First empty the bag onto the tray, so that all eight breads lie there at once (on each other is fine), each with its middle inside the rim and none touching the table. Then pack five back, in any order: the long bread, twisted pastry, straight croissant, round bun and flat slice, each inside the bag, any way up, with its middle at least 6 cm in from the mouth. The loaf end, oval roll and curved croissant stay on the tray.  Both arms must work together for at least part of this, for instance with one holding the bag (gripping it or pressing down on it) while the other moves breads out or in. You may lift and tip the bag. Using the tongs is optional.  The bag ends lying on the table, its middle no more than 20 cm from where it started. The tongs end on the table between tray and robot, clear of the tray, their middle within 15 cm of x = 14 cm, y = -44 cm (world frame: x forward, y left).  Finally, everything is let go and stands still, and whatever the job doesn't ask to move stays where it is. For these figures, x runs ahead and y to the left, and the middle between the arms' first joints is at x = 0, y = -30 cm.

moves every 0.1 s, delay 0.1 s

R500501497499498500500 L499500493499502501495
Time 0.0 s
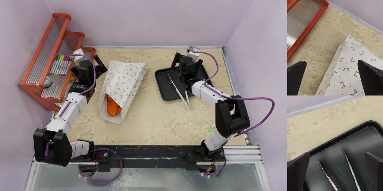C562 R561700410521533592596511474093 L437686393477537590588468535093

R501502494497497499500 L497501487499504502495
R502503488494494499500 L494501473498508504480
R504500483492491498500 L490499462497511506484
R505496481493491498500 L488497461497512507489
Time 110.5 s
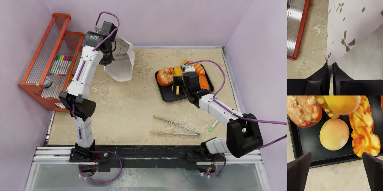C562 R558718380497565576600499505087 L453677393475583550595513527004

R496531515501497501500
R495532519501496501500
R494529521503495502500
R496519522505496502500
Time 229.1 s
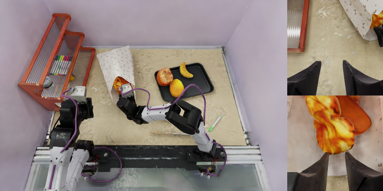C562 R476732372475540588596498528027 L434695341502553585600499498041

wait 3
R502501494
R503500490
R507499478
R511497467
R517493456
R517481450
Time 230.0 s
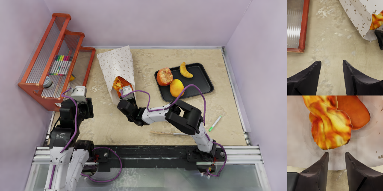C562 R479736366475542587595495530027 L434695341502553585600499498041

R515474460502503504500
R522471466501504504500
R531473470500504502500
R535479472499504500500
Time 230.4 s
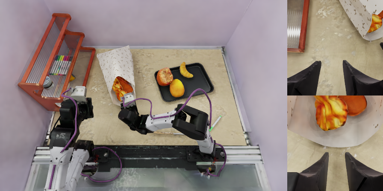C562 R481730355473540587595498531027 L434695341502553585600499498041

R542472470498503499507
R548467469497502499507
R559465467496502497509
R563463467496502497505
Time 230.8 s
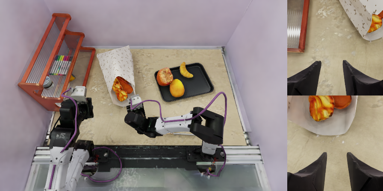C562 R492719348472542586595500531035 L434695341502553585600499498041

R564466467495501496507
R566473466495501493505
R552490474495501492500
R536504482496502491500
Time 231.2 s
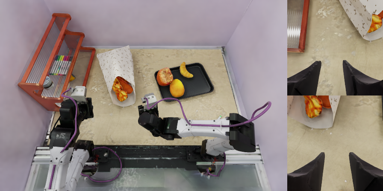C562 R506704340469543585595505532042 L434695341502553585600499498041

R524516490497502490500
R518519493498502491500
R514515494499502493500
R512513494500502495500
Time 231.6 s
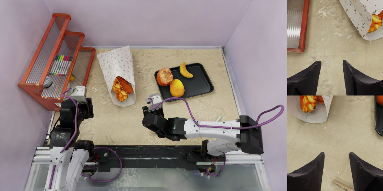C562 R509705338472546584595502531042 L434695341502553585600499498041

R511510495500501495500
R508506498500501497500
R504500500
R501498501
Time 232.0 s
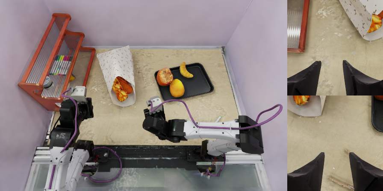C562 R512708337475548584595497530042 L434695341502553585600499498041

R500497501
R499497501
R499497501
R499497501
R499497501
R499498500
R499497500
R499497501
R499498501
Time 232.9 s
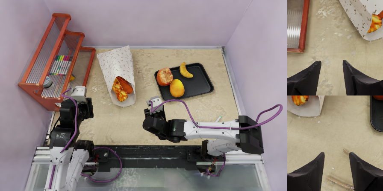C562 R512708337475548584595497530042 L434695341502553585600499498041

hold
hold
hold
hold
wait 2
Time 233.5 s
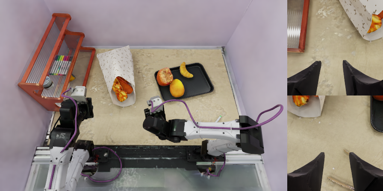C562 R512708337475547584595498530042 L434695341502553585600499498041

hold
hold
hold
hold
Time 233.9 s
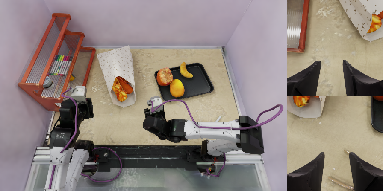C562 R512707337474547584595499530042 L434695341502553585600499498041

hold
hold
hold
hold
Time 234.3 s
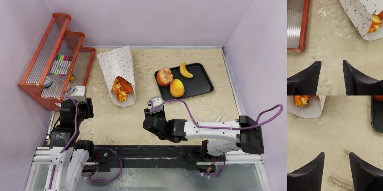C562 R512707337474547584595498530042 L434695341502553585600499498041

done
